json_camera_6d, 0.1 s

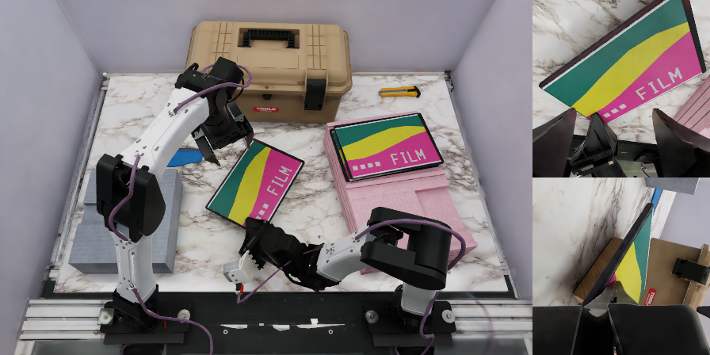R -44 116 965, -72 -23 65, -36 -67 -65, 0. L -86 -64 944, 7 30 95, 87 -49 10, 75. Camera 960, 0 -49 -87
{"right": {"position": [-0.044, 0.116, 0.965], "rotation": [-0.588, 0.702, -0.401, -0.362, -0.672, -0.645], "gripper": 0.000}, "left": {"position": [-0.086, -0.064, 0.944], "rotation": [-0.496, -0.817, 0.294, 0.866, -0.491, 0.096], "gripper": 0.075}}

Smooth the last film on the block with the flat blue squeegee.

{"right": {"position": [-0.044, 0.116, 0.965], "rotation": [-0.588, 0.702, -0.401, -0.362, -0.672, -0.646], "gripper": 0.000}, "left": {"position": [-0.140, -0.082, 0.929], "rotation": [-0.007, -0.945, 0.326, 0.999, -0.024, -0.048], "gripper": 0.081}}
